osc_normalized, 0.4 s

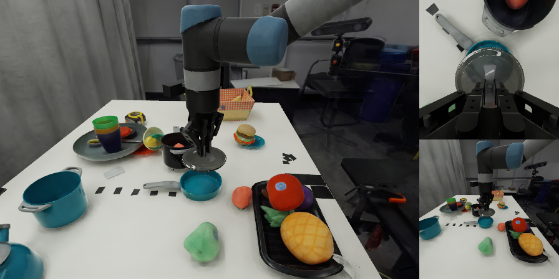R 587 -133 133, -1 1 -100, -60 -80 0, 12. Camera 547 338 427, 5 -87 -50, -100 -6 0

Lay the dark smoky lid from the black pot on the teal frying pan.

[0.047, -0.031, -0.150, 0.000, 0.000, 0.000, 1.00]
